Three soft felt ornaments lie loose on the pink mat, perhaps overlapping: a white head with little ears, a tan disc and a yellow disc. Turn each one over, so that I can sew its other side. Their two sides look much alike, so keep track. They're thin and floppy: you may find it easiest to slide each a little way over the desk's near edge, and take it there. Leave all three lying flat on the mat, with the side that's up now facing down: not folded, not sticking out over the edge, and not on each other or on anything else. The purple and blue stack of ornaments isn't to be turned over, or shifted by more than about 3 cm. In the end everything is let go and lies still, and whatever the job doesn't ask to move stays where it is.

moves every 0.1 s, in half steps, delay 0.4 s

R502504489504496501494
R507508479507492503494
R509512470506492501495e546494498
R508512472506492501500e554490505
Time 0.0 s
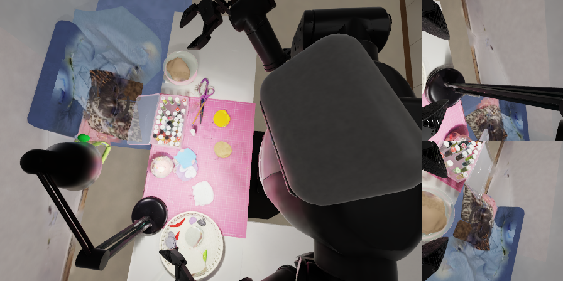C579 R471665378424560474469502595093e569656334 L453663187424558530536500593092e571654184

R510512476508492501500
R508512476506492501491
R507512470506492501491e545488505
R507512470509492503493e555484511
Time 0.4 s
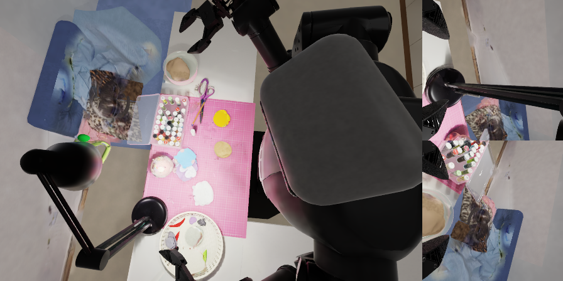C579 R471667374424559473465497593087e573656333 L453663187424558530536500593092e571654184

R514516471508490501500
R512514472506490501500
R509512470506490501500e544482509
R508510474506492501500e548476520
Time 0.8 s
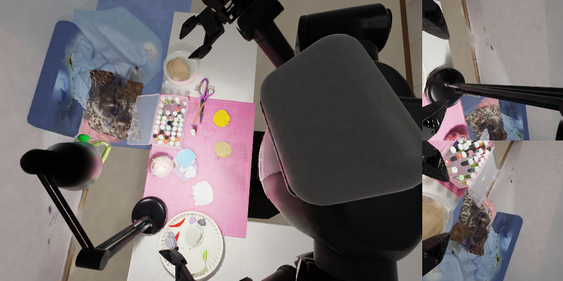C579 R472669368424560473459490591078e581654333 L453663187424558530536500593092e571654184

R512514476508492499491
R510512472508492501491
R507512470509490503493e540476512
R509512470507490503500e544470521
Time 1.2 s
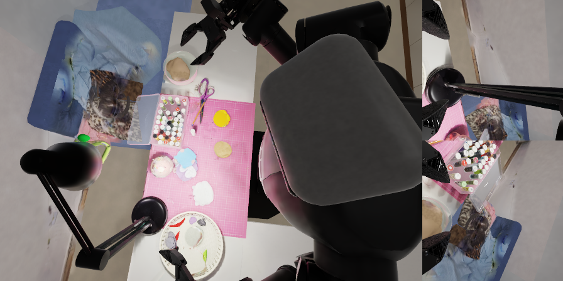C579 R474671363425560471454485587078e589651334 L453663187424558530536500593092e571654184

R514516471508490499500
R511514470508492501500
R508510474506492501500e529476517
R508512474506492501491e532470525
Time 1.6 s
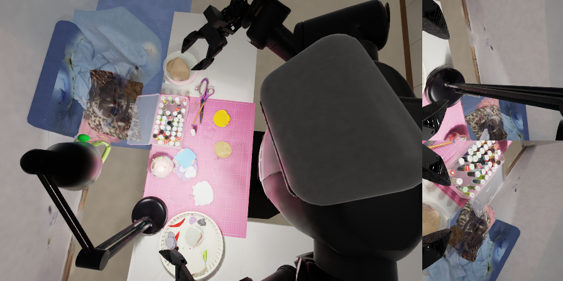C579 R475672359426560470450480584070e596648335 L453663187424558530536500593092e571654184

R510512474508490501491
R511514468506490501493
R510512472508492501500e525474516
R509512470508492501500e526470522
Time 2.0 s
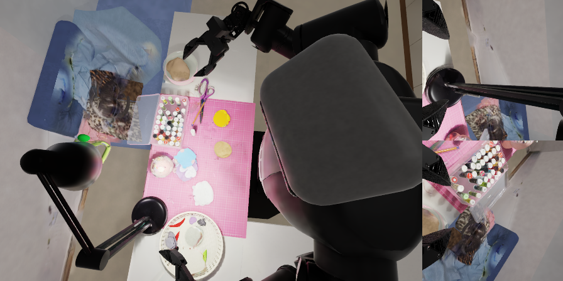C579 R477675353427561470445473579068e602643338 L453663187424558530536500593092e571654184

R511512468508488501500
R510512474506490501500
R508512476506492501491
R508512474506492501491e517478515
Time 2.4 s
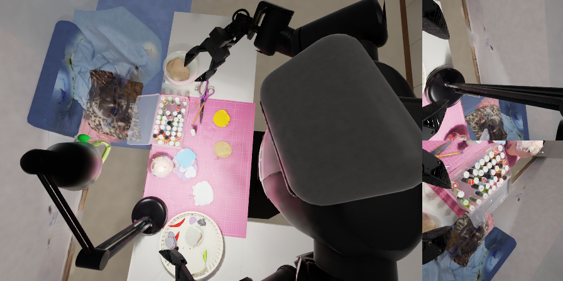C579 R478676348428562469441469575061e606639340 L453663187424558530536500593092e571654184

R507512470507492503493e516474522
R511512468509490503500
R511514468508490501500
R509512470506490501500
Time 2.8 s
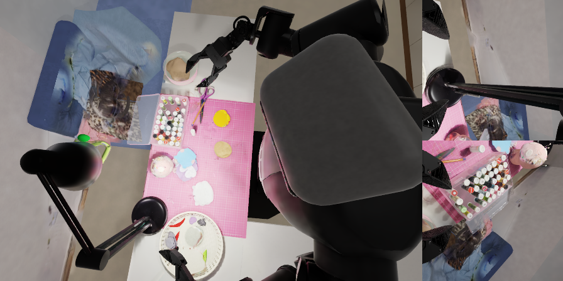C579 R479678343429562467437465569057e609636342 L453663187424558530536500593092e571654184

R508510474506492501500
R508510476506492501491
R507508470507492503491
R509512470509492503493
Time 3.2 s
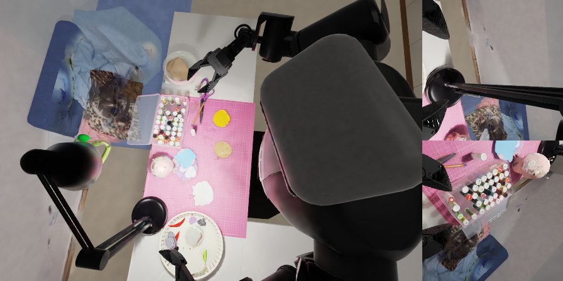C579 R481681337430563466433459562053e612632344 L453663187424558530536500593092e571654184

R509512468508490501500e506486511
R509510470506490501500e504488513
R509510470507490503500
R508510474506492501500
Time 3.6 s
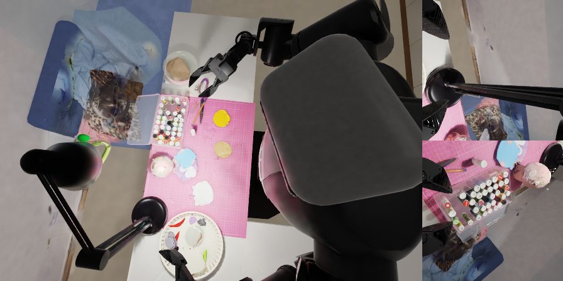C579 R482683332430563466431454557045e613631345 L453663187424558530536500593092e571654184

R508512474506492501491
R508510472507492503491
R509512470506490501493
R509510470508490501500
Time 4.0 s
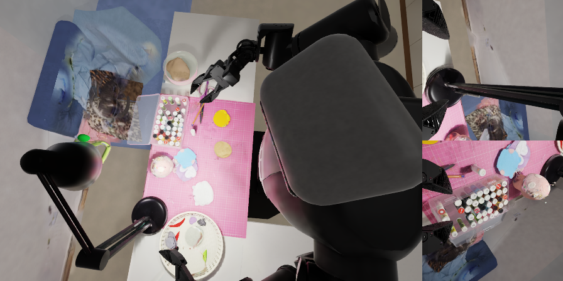C579 R484685327432564465428451550044e614629346 L453663187424558530536500593092e571654184

R507508470509490503500
R509510468507490503500
R508510474506492501500
R510510474506492501492
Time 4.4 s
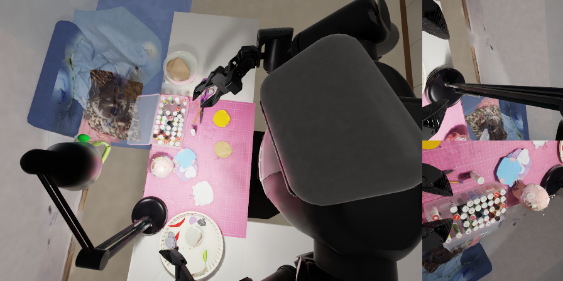C579 R485687322433565465426447542036e614628347 L453663187424558530536500593092e571654184

R510510472507492503492
R509510470507490503493
R509510468506490501500
R507512470508492501500
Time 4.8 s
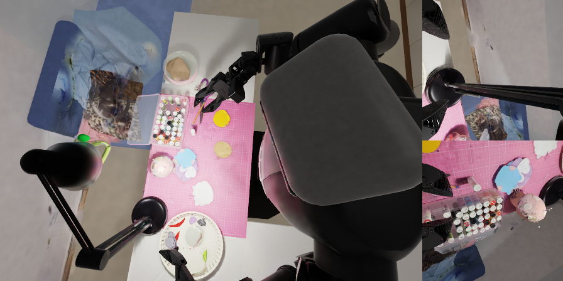C579 R486689317434566465425444535034e614628348 L453663187424558530536500593092e571654184

R507510470509492503500
R506506473505492503500
R506506473505492503491
R506510475507490503491
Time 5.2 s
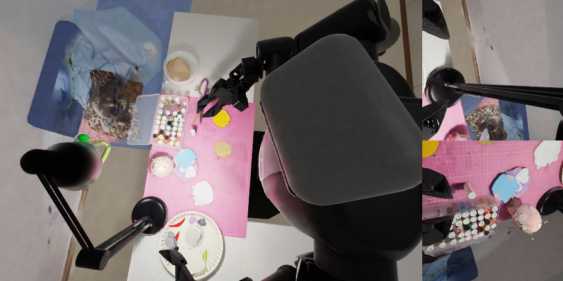C579 R488691312435567464424441528027e614627348 L453663187424558530536500593092e571654184

R507512470506490501494
R508512472508492501500
R509510470509492503500
R507508468507490503500
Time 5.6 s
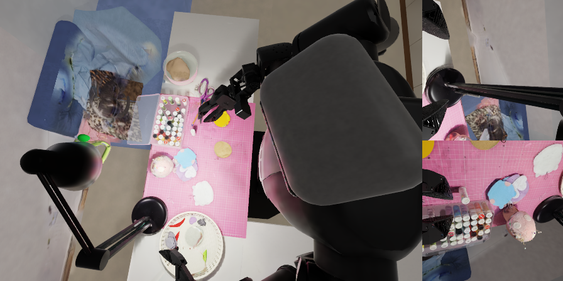C579 R489692306436567464424438520021e614628348 L453663187424558530536500593092e571654184

R506506473504492501500
R506510477506492501491
R508512474509492503491
R507512470509490503493
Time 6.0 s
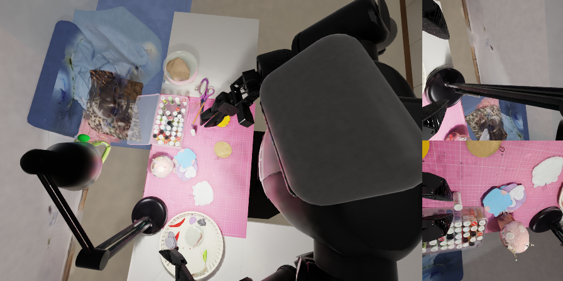C579 R491694302436568464424436513019e613629348 L453663187424558530536500593092e571654184

R507512470506490501500
R507512470506490501500
R509512470509490503500
R508510476506492501500
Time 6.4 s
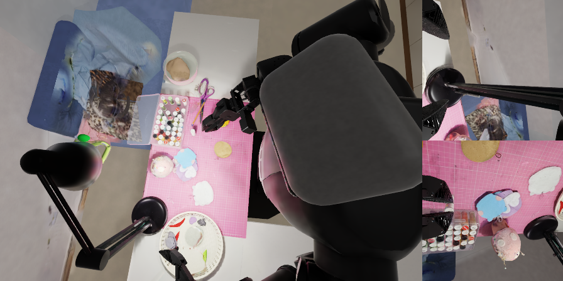C579 R492696296437569464425434504011e612630347 L453663187424558530536500593092e571654184

R508510476506492501495
R506512475509492503495e498510486
R507514470509490503500
R507514470509490503500
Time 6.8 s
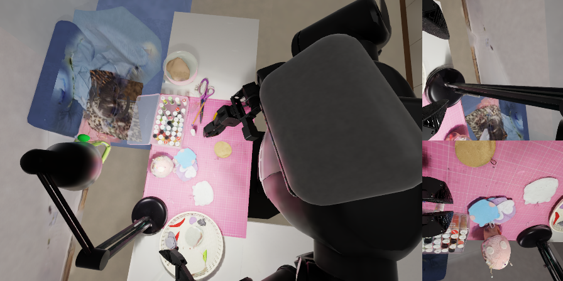C579 R493698292439570464426433496010e611631347 L453663187424558530536500593092e571654184

R508512472509490503500
R508510476506492501500
R506512477504492501496
R506516477504492501500
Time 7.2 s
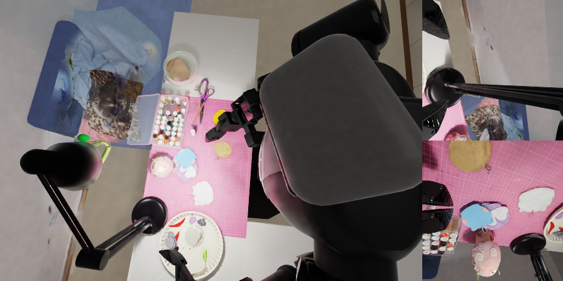C579 R495701286439571465428432486002e611633345 L453663187424558530536500593092e571654184

R504516477506494501500
R504514477506494501500
R505512479504494501500
R505512483504494501500
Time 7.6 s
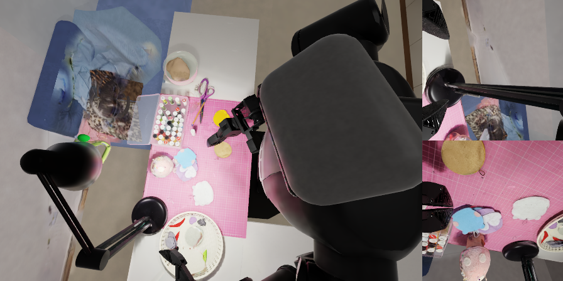C579 R496703282441572465430432479000e610635343 L453663187424558530536500593092e571654184

R504508485
R502508488502496502500
R500510490
R502512489502496502500
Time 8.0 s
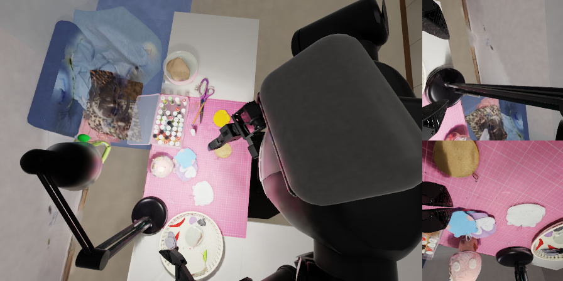C579 R497706279441573465431432474000e609636342 L453663187424558530536500593092e571654184

R502510489504496501500
R503510491
R501508492502498500500
R501508494502496500500
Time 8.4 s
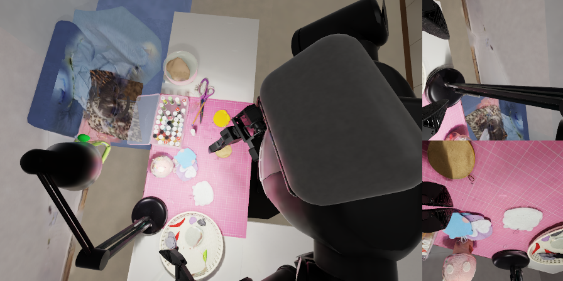C579 R497707276441573465433432471000e608637341 L453663187424558530536500593092e571654184

R501508492
R503510493502496502500
R503508493
R503508493504496501500
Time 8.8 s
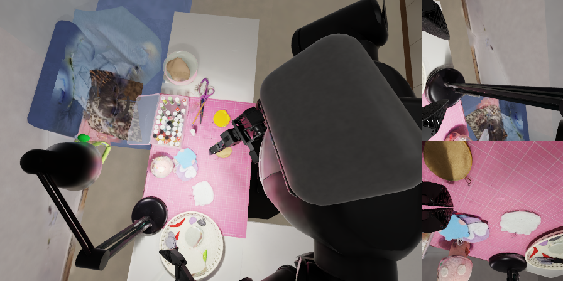C579 R498709275442574465434432468000e607638340 L453663187424558530536500593092e571654184

R501508494
R503508491
R503508491502498500500
R501506494
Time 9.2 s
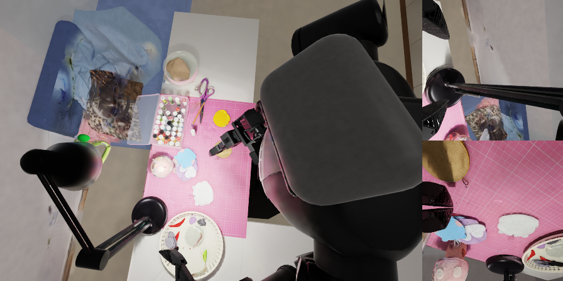C579 R498711274442574465435432465000e607638340 L453663187424558530536500593092e571654184

hold
hold
hold
hold
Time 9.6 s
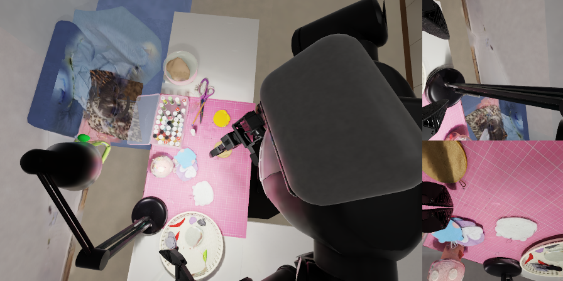C579 R499712273442574466436433463000e607639340 L453663187424558530536500593092e571654184

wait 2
R500504500
R498508500
R498508500
R498504500
R498506500
R498508500
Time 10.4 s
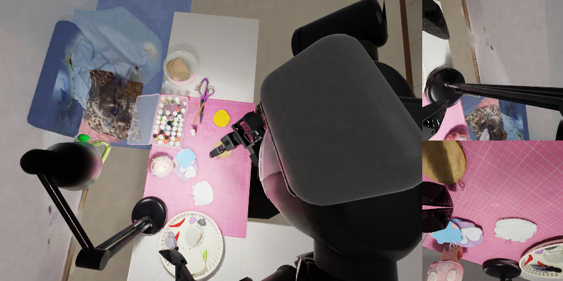C579 R499713273442574466436433463000e606639339 L453663187424558530536500593092e571654184

R498508502
R498506502
R496506503
R496508503
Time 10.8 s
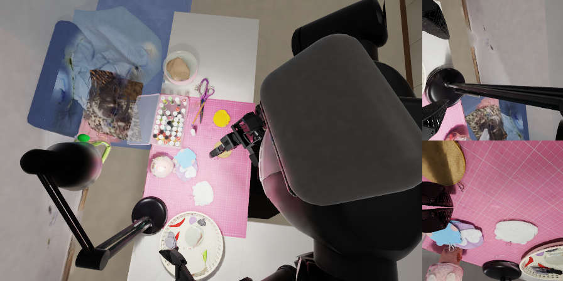C579 R498715273442574466436433463000e606640339 L453663187424558530536500593092e571654184

R496508503
R496506503
R496506503
R496508503
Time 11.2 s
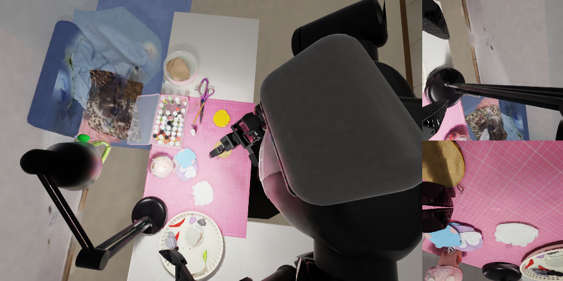C579 R498716273442574466436433463000e605640339 L453663187424558530536500593092e571654184

R498510502
R498506502
R496506501
R496506501
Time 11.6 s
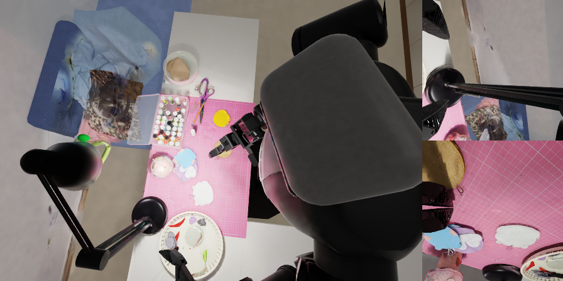C579 R498718273442574466436433463000e605641339 L453663187424558530536500593092e571654184

R496508503
R498506502
R498506502
R498508500
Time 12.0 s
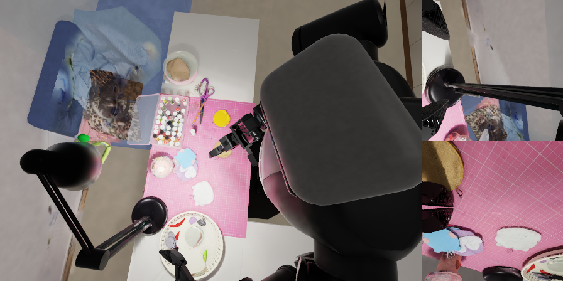C579 R498719273442574466436433463000e604641339 L453663187424558530536500593092e571654184

R498508502
R502510502
R500500500
R500500500500500500500
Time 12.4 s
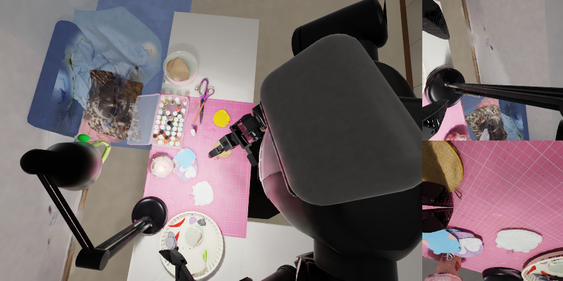C579 R497720273442574466436433463000e604641339 L453663187424558530536500593092e571654184

hold
hold
R504500501
R505500503
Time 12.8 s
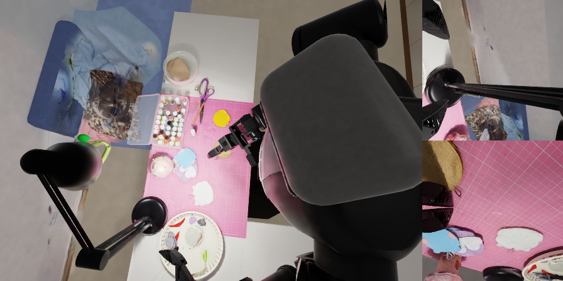C579 R497720273442574466436432463000e604642338 L453663187424558530536500593092e571654184

R515500508
R524500510
R529500514
R529500514
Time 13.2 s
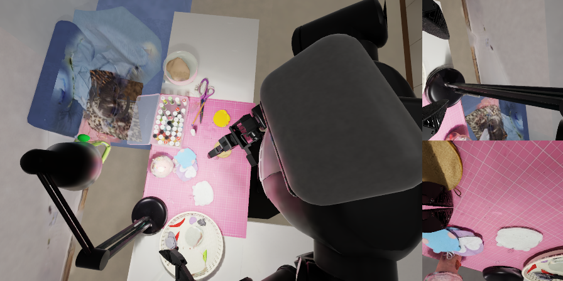C579 R497720273442573465436432463000e604641339 L453663187424558530536500593092e571654184

R529500516
R529502514
R529502514
R529502514
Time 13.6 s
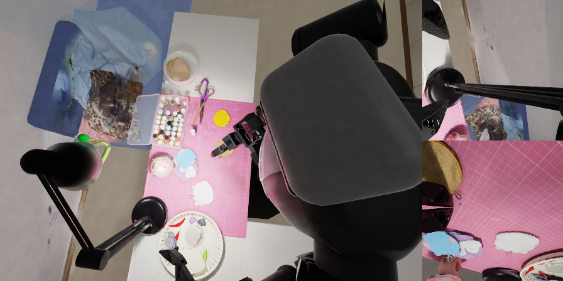C579 R501720275442573465436432463000e607639340 L453663187424558530536500593092e571654184

R531502515
R531502515
R531502515
R529502516
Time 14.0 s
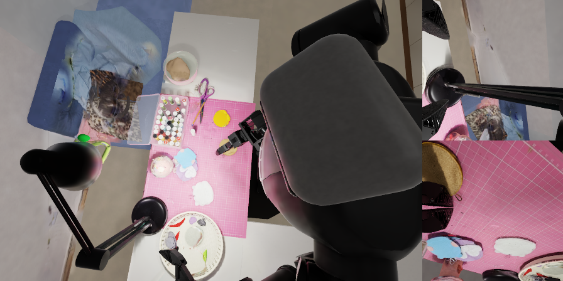C579 R507720277441573465437432464000e610634343 L453663187424558530536500593092e571654184

R531504515
R531504515
R533504515
R533504515
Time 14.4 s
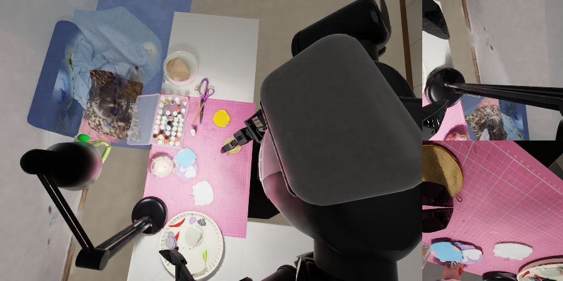C579 R513720279441573465437432464000e613630346 L453663187424558530536500593092e571654184

R533504515
R533504515
R531504515
R529504514
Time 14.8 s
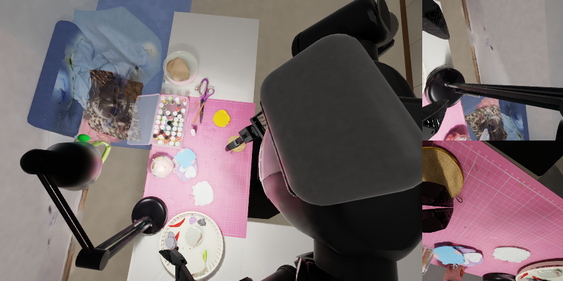C579 R517720281441573465437431464000e615626347 L453663187424558530536500593092e571654184

R520506511
R513488506
R509472505
R507474503
